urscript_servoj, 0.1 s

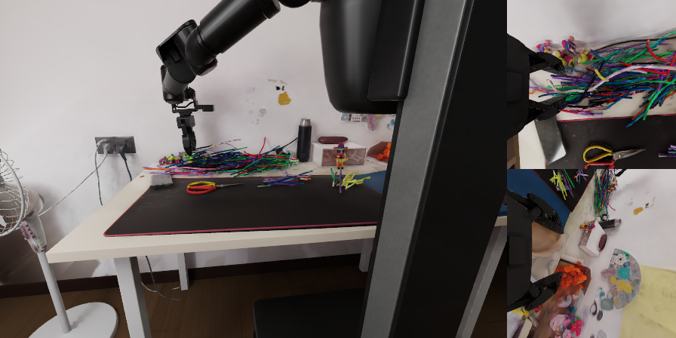R joints 32 -9 -59 -140 -1 42 77, 274 -446 238, 75 29 -59, 39 -92 4, 92. L joints -53 49 -41 -36 -30 -29 -75, 493 523 77, 3 -8 -100, -99 14 -5, 51. Camera -512 370 291, 95 -12 -29, -13 -99 0
servoj([0.5537, -0.1491, -1.0356, -2.4436, -0.0144, 0.7414, 1.3423]) # right
rq_move(0) # right
servoj([-0.9252, 0.8624, -0.7124, -0.6252, -0.5242, -0.5000, -1.3137]) # left
rq_move(115) # left

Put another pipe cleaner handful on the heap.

servoj([-0.9255, 0.8623, -0.7128, -0.6250, -0.5248, -0.5003, -1.3128]) # left
rq_move(226) # left
